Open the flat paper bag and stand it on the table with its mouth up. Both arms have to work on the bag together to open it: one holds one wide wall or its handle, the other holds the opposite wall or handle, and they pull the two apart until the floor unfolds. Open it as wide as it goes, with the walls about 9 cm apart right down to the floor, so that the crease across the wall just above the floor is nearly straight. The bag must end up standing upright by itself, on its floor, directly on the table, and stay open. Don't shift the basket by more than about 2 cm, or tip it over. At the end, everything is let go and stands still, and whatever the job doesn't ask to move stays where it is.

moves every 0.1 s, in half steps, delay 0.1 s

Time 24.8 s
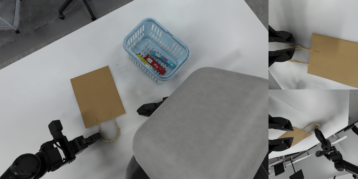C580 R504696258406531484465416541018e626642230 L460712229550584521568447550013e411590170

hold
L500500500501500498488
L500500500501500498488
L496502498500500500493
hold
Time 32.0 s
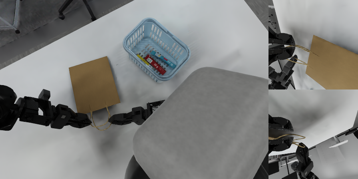C580 R471699247407534484463413532015e612653240 L451695245564575483561464571003e414580225

R501500498500500500489
hold
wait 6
R499496502 L498492504
R497492505498500499498 L496484507
R496490512 L495478513504500502498
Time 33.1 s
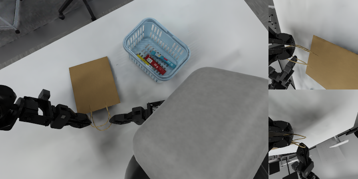C580 R471699247407534484463413532003e612653240 L451694245564574482561464571003e414579225

R496490516497500501498 L494474517505498503498
R496492516 L494476515505498503498
R497494514498500499498 L496476512505498503498e505466498
R497496514496502498498 L497472510505500503498e507462499
R497494514e502502521 L497468510504500505498
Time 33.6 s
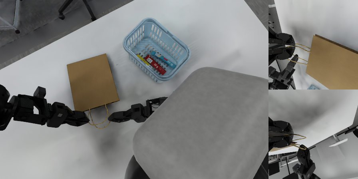C580 R470695250407533483463414534003e611654241 L450689248563576485561463570003e414573224

R498498513e504502522 L498478508
R499500511498500499498 L499478506505500503498
R499498511 L499476506505500503498
R500500513496500498498 L500470509505500503498e508464493
R501502512 L498478508e511470501
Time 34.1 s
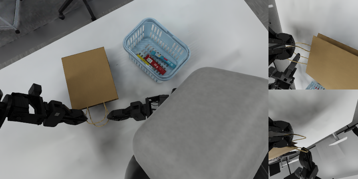C580 R469693252407532483464415537003e611654244 L450682249561579488562462569003e415566221

R501502512 L498478508505500503498
R501502507496500498498 L498474508507500504498
R500502509 L497472510507500504498
R500502509496500498498 L495472513508500502498
R501502507 L494472512508498502498e511466492
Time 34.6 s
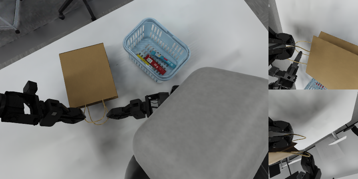C580 R469692254407532481463416539003e611654245 L449676251559580491563461567003e416559219

R501500507496500498498 L495476511507498504498e514466498
R499498506 L492476512506500505498
R499498506497502496498 L491476513507500504498
R500500504 L492484512505500503498
R502500505496502498498e504500513 L495486506505500503498
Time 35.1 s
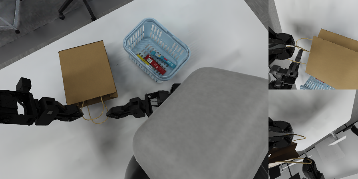C580 R469691254407533481462417541003e610654246 L449670254558581496563458565003e419553217

R502500505e505500516 L495484504e510478498
R499500506 L495486506505500503498e513478502
R502504505 L494490504
R503508504 L497494501502500501528
R504510505 L498498499502500501528
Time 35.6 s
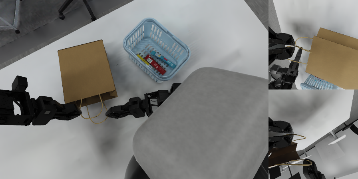C580 R468690254407532480463418543003e611654248 L448667255557582499564457564005e420549217

R502508505 L498500499500500500523
R502506505 L499500497500500500509
R501504503
hold
hold
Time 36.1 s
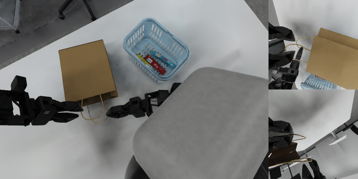C580 R469691255408533480462418543003e611654248 L448666255557582499564456563030e420549216

hold
R501492503496500498498 L494496499506502501500
R500484504494500499498 L487492500513502500500
R495464509489500499498 L479482502521502499500
R495454511486500497498 L472474501525502499500e486498427
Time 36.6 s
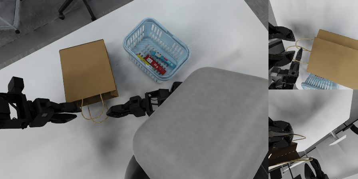C580 R469690255408534479460420546003e610654248 L446666255556583503565453559030e419549210

R489432517484500496498 L463464501530502499500
R488422523482500495498 L455458499530504499500
R484408530479500498498 L449452499530504499500
R485406533475500496498 L443448502530502499500
R484402539476502494498 L442444504530502498500
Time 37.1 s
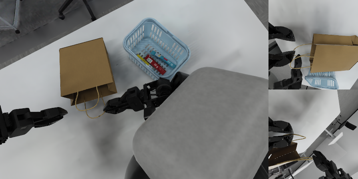C580 R468674260411536472455433559003e606656248 L435657254557580521568441543030e415552190

R483398541476502494498e457512541 L445444503531502500500
R481398542475500496498e455510558 L449444503531502500500
R482402540479498498498 L453444503530502499500
R482406540479500496498 L458446503530502499500
R483410543479500496498e442498569 L462448503530502499500
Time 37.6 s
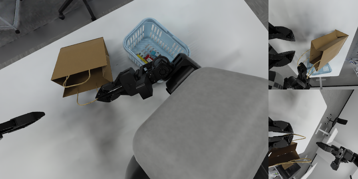C580 R464653269413535465451454574003e594659257 L422644253558572538569432525030e415560172

R484414539481500497498e453492584 L471452503528504499500
R486424540484500496498 L474456502525504499500e514500469
R488434532486498497498 L481462502522502500500e515490476
R488442528487500498498e468482562 L485470494517502502500
R489456526489500499498e483480563 L489476495513502502500
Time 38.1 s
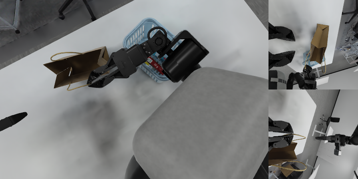C580 R461636278415532458449471581003e581657271 L415633254560562551569428506030e417564163

R493462521494500499498 L490480497509500500500
R494470517494500499498 L494484499507500499500
R494472512494498499498e492482538 L496486500
R495478511e501482541 L496488498
R498486513498500499498 L496490498
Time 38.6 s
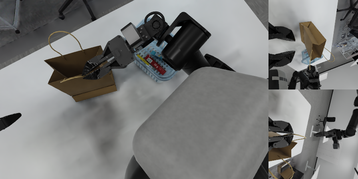C580 R460628282416531456449478583003e578653282 L414629253560558555569428501030e419563160

R499492502 L496492498
R497496501 L496496498
R498494499
R499496497
R499496497
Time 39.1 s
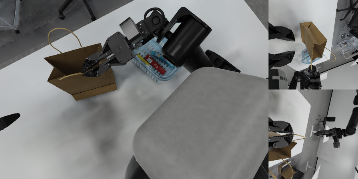C580 R459627284416531456449479583003e577652284 L414628253560558555569428501030e419563160

R499496497
R499496497
hold
hold
hold
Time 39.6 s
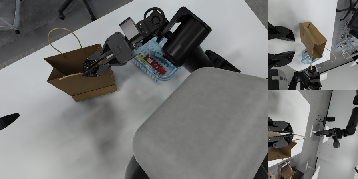C580 R459627284416530456448479583003e577652284 L413628253560558555569428501030e419562160

hold
hold
hold
hold
hold
